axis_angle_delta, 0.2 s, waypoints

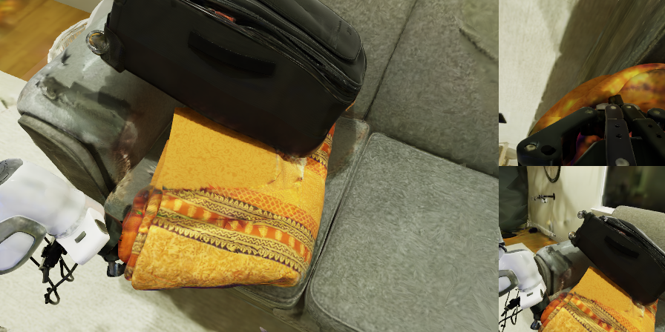R 428 -37 71, 13 -44 -89, 93 37 -4, 0. Camera 319 -344 840, 46 25 -85, 47 -88 0

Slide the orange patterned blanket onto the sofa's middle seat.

position: 0.1 -4.3 0.2; rotation: -0.90 -0.40 -0.19 1.3
